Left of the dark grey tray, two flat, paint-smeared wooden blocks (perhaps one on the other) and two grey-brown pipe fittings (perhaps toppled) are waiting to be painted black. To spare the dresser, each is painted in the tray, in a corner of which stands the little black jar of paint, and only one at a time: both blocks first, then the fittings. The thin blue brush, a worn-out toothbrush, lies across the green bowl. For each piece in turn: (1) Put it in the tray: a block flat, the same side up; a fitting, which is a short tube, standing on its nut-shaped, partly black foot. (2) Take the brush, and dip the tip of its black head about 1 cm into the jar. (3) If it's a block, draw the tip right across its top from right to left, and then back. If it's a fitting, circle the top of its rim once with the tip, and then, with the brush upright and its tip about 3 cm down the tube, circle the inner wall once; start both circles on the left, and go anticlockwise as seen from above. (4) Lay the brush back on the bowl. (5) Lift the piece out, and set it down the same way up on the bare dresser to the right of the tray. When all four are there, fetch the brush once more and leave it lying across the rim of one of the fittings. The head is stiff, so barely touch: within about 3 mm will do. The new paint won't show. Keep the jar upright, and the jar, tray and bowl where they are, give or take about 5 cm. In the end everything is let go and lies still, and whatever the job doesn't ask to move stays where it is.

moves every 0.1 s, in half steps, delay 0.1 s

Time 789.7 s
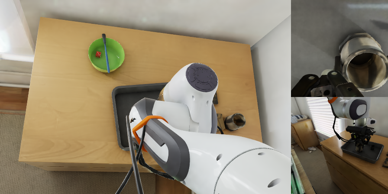C568 R555703302500600499401500484054e539558219

R502474502500500500460
R504446502
R514432505
R518442503
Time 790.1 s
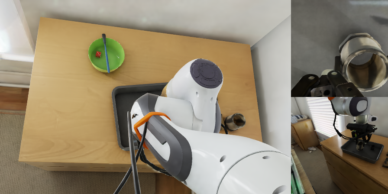C568 R556697303500600500401500484054e538556218

R527466511
R537472516
R549480523500502500490
R553488525
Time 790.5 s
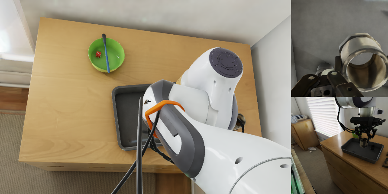C568 R563689306501600500401501485054e537554215

R563498527
R565500529500502502490
R565500529
R565498529
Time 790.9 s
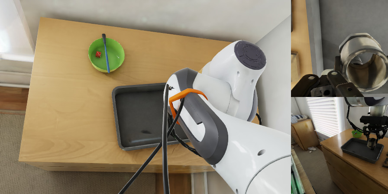C568 R576689311500600500401500486054e542559217

R565496529
R564498531498502500490
R564498531
R564498531
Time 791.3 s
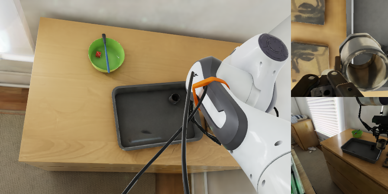C568 R589689317500600500401500487054e548566221

R566496531
R566498531500502500490
R564498531
R564498531
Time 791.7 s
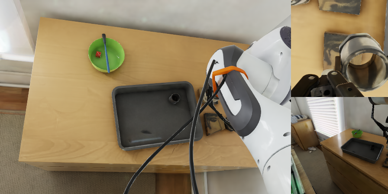C568 R603689323500600499401500488054e552576225

R562498531
R560500531
R551512527500502500490
R543518524
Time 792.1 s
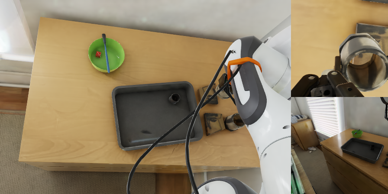C568 R616691328500600499401500489054e554589231

R531530518
R523530513
R516522509
R508516506
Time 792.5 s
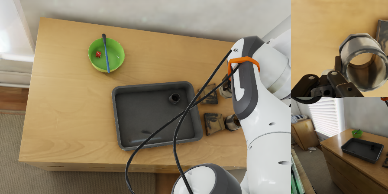C568 R622697331500600499401500489054e555602235

R502514506
R500514504
R502512504
R504508504
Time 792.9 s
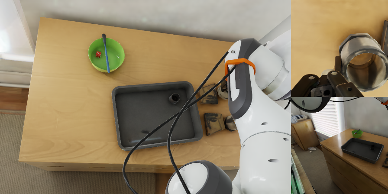C568 R622701331500600499401500489054e554607237

R502510504
R502508504
R500504504
R502500504
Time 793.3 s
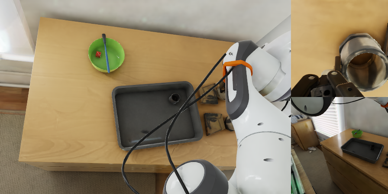C568 R622704331500600499401500489054e554609237

R500500502500500500518
R500500502500500500518
R500500502500500500518
R500498502500500500512
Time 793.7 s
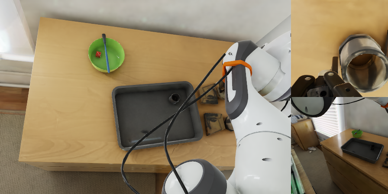C568 R623705331500600499401500489064e554609237

R500494504
R500496502
hold
hold
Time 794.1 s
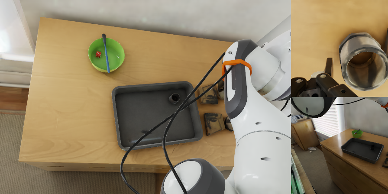C568 R623704332500600499401500489072e554610238

hold
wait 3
R494476502
R488452501
R468446502502500502480
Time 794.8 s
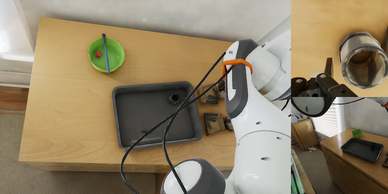C568 R622702332501600499401501489072e554608237

R456462500504500502480
R442488503506500500483
R434496505506500500493
R426494506506500500500
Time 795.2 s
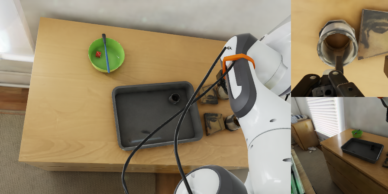C568 R613695334500600502401500489052e553594234

R430494504
R430496504506500500500
R428496506506500500500
R428494504506500500500
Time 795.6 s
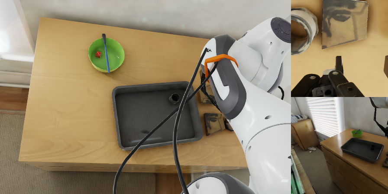C568 R598694336499600506401500488052e551583232

R428494502506500500500
R430494506506498500500
R428496504506498500500
R430494506506500500500
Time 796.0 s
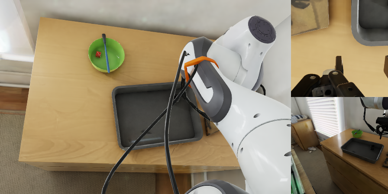C568 R584693338499599510401500487052e547576230

R430492504
R430494504504500502500
R428494506506500500500
R430496504508500500500
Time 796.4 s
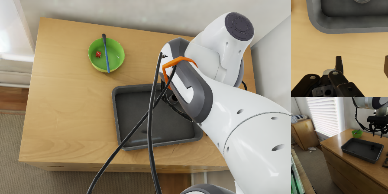C568 R569692340498599514401500487052e543571230

R430496502
R430494504504498500500
R430492506506498500500
R430494504506500500500
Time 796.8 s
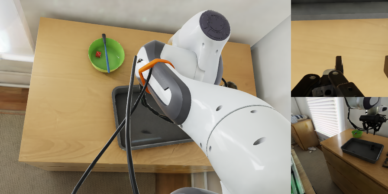C568 R554690342497598518401499486052e538567231

R432496505506500500500
R430496506506500500500
R430496506506500500500
R432494505506500498500
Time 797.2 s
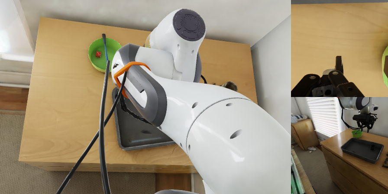C568 R539690344496597522401499486052e534564231

R432494505
R460498500
R466498500502500500500
R470498502504500500500
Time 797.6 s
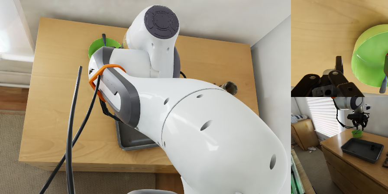C568 R527689345496597524401500485052e529562233

R454498502504498500500
R472496499
R486496499
R486500499502502500500
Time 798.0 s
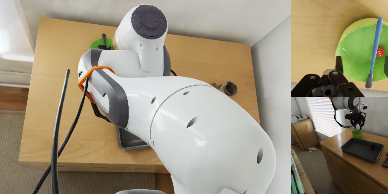C568 R521688346495596527401500485052e526561233

R474500501
R480500499502500498500
R488498497
R486498497
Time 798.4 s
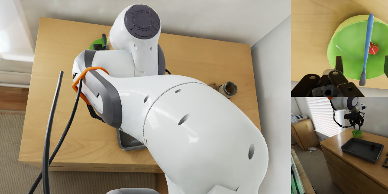C568 R518688347495596528401499485052e525561234

R486500497502500500500
R488498497
R492500496
R496500496
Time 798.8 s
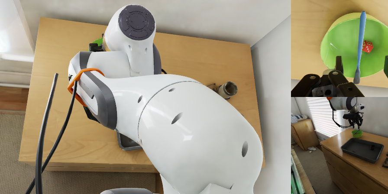C568 R515688347495596529401500485052e524561234

hold
hold
hold
hold
